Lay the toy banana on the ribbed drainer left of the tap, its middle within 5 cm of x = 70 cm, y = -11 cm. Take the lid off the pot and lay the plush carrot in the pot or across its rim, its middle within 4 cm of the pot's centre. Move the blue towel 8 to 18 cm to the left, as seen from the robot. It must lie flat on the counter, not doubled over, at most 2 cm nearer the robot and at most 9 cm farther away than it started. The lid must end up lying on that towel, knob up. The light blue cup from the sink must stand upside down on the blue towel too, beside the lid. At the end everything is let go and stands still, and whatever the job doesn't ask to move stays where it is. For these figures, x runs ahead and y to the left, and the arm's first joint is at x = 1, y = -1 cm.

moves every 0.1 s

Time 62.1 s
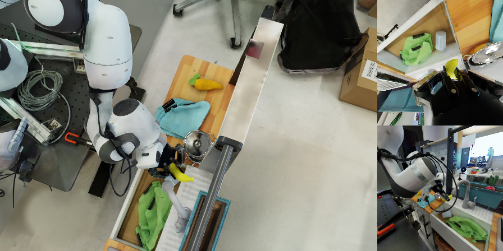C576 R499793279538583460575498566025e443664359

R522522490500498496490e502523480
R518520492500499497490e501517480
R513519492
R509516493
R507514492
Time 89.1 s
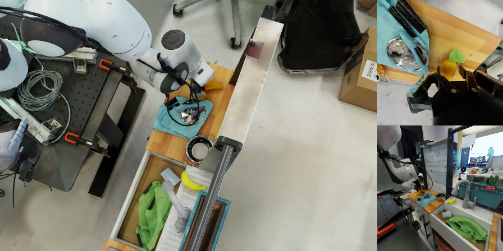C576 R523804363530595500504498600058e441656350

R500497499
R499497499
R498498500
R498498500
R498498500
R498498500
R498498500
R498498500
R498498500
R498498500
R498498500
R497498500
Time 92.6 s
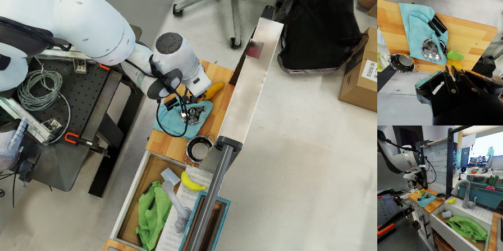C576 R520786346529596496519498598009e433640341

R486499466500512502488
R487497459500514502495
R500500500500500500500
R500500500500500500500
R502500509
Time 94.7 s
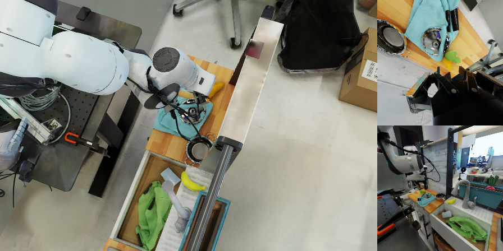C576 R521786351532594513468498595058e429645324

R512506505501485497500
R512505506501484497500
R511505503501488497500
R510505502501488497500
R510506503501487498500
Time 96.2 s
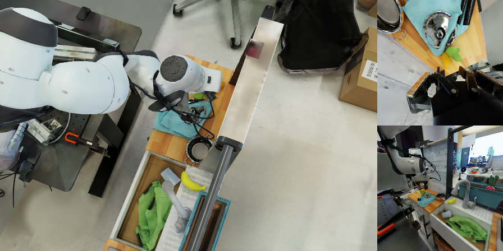C576 R526788354531592522446498584058e426654314

hold
hold
hold
hold
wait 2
R501505501497502503500
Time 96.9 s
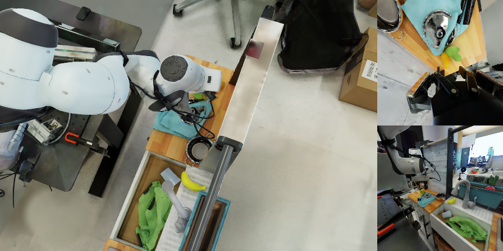C576 R526788355531592522445498584058e427655314

R504510503495503507500
R508518506493505511500
R514523510492507513500
R515527512493507511500
R515527512495506508500
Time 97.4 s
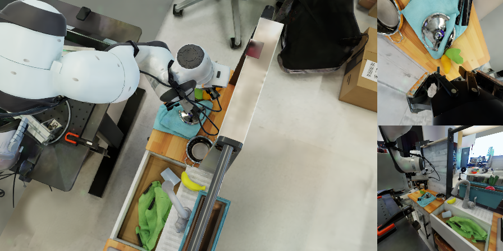C576 R526792355520597513448499585058e430656319

R512527507497505505500
R508522502499504503500
R507520499500503502500
R506517499500503501500
R505516500
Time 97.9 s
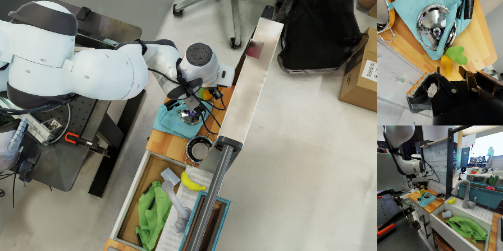C576 R529799357516598511450499587058e434663323

R505515502
R505515503
R505514503
R505511503
R504509502
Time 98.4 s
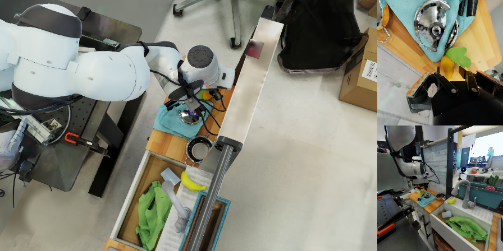C576 R529803357516598511451498587058e435666323

R504506502
R503505502
R503504502
R503504502
R503504502
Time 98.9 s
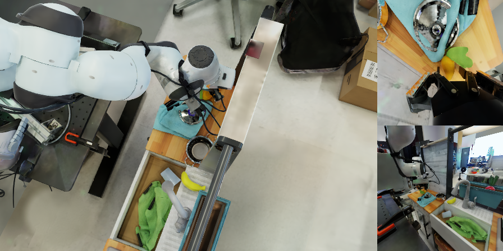C576 R530804357515598510451499587058e435666324

R502502502
R502501501
hold
hold
hold
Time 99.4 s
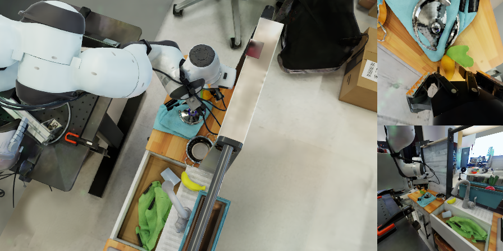C576 R530804358516598510452499588058e436667326

hold
hold
R499500501500500501460
R499500501500500501460
R499500500500500501460
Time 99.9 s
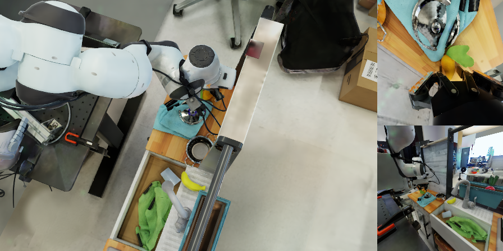C576 R530804358516598510452499588046e436667326

R499500500500500501460
R499500500500500501463
R499500500500500501472
R499500500500500501476
R499500500500500501476
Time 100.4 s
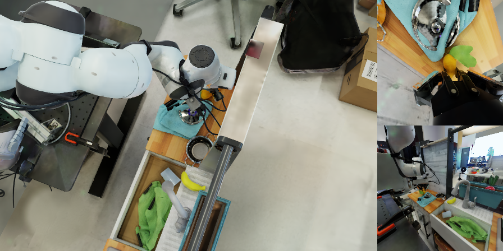C576 R530804358516598510452499588024e436666326

R499484500500500501476
R499469500
R498450496499504500490
R494436489499508500490
R486446481498515501490
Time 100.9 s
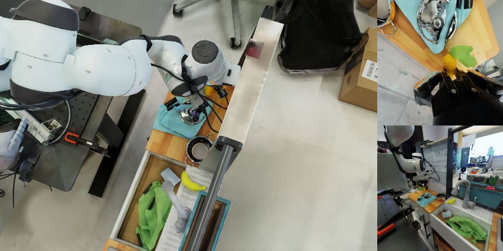C576 R534794357518598511455498589024e434661325

R478461475498521502490
R473478472498526503490
R472490470499528502490
R475493470499529501490
R479493471499529500490
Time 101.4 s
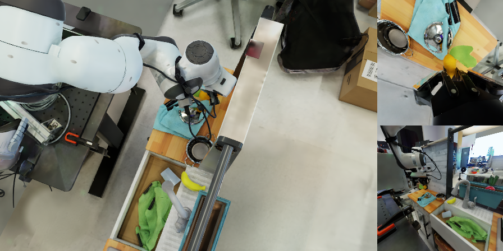C576 R529788347517598505484498599024e431651324

R482491472499529499490
R483489473498529499490
R484489473498529498490
R484488473498529498490
R484488473498530498490
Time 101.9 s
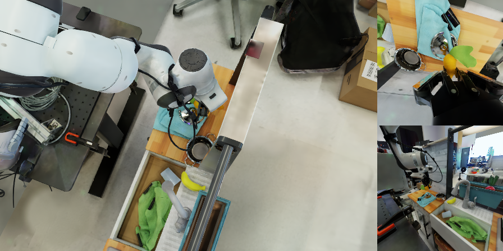C576 R525788337518598498519499598024e430647326

R484488473499530498490
R484488473499530498490
R484488474499529498490e497478518
R484489474499529499490e497479518
R484489474499529499490
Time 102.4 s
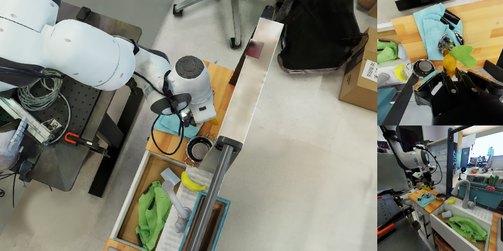C576 R521788327516598492549499587024e430644329

R484488474499530498490
R484488473498530498490
R485491470498529498490
R487495467499529498490
R492501466499525498490
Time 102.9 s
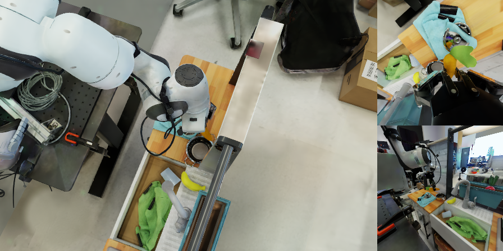C576 R517787315513598486577499563024e431642331

R496505466499521499490
R500507470499517499490
R503512477499513499490
R503515482499510499490
R503516486499508500490
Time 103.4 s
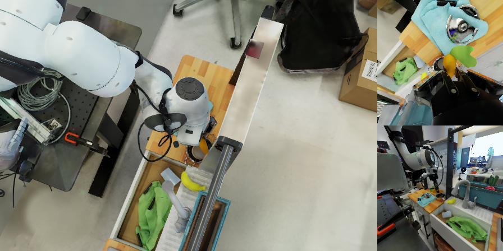C576 R516791307511598484586499550024e431645330

R503513488499506500490
R503510491499505500490
R502509492499504500490
R501508493499504500490
R501509493498504500490
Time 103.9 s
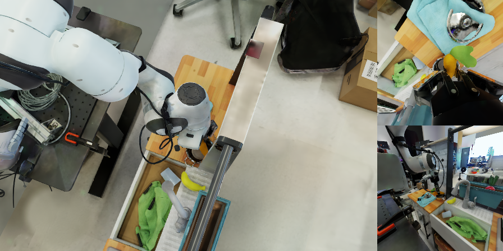C576 R517795306510598484588499548024e433649329

R501509493498504499490
R501507493498504499490
R502504494498503499490
R503501495498503499490
R503499496498502499490
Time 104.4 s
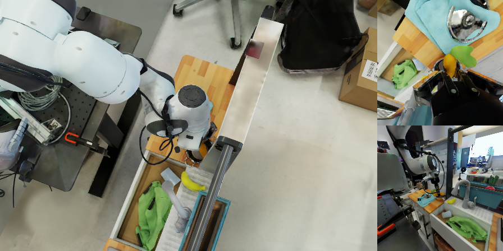C576 R516797305510598484588499547024e433651329

R502499496
R501499496
R501499496
R501500497
hold
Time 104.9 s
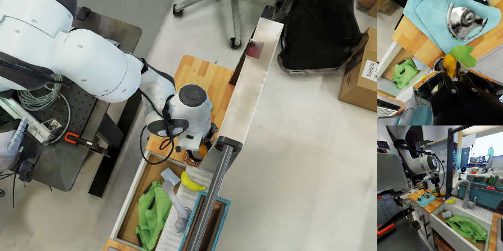C576 R517797304510598482589499545024e434651329

hold
hold
hold
hold
hold
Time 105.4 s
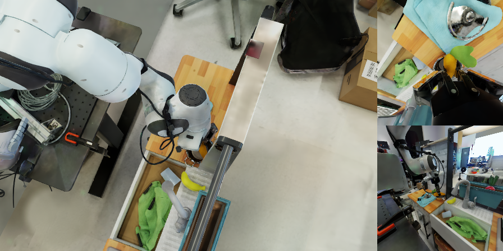C576 R517797304510598482589500545024e434651330

R500500501501500499526
R500500500501500499526
R500500500501500500526
R499500500501500500518
R499500500501500500509
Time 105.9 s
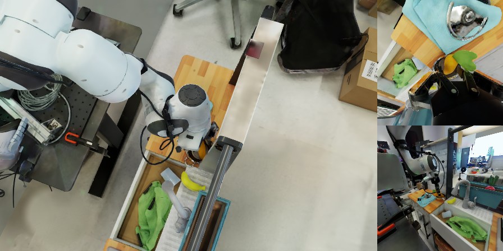C576 R517797304510598482589499545049e434651329

hold
hold
hold
R500499502
R500499503
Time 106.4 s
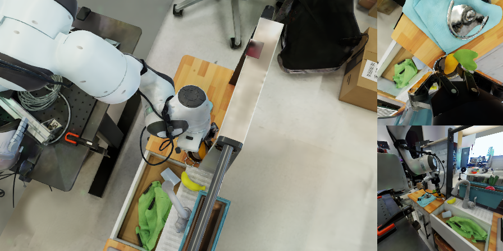C576 R517797303510598482589499545049e434651329

R500500502
hold
hold
hold
hold
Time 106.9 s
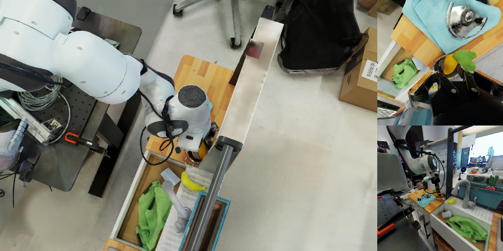C576 R517797304511598483589498545049e433651329

hold
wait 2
R500484500
R500468499
R498450501500497501500
R492437503500494502500
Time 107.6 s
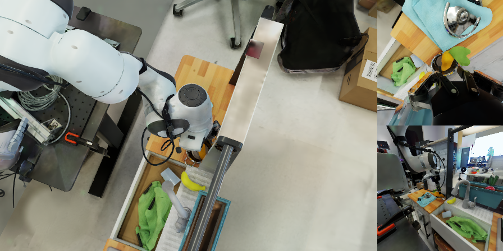C576 R520791304513598484588496548049e432648328

R483450510500487505500
R474469516500481506500
R469488521501476507500
R468501522501474508500
R470505521501473507500
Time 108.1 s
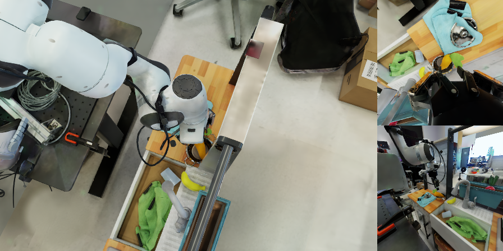C576 R515783310512599488573500569049e427639326

R473504519501473506500
R476502519501472505500
R477501519501472505500
R477501519501472505500
R477502519501472505500
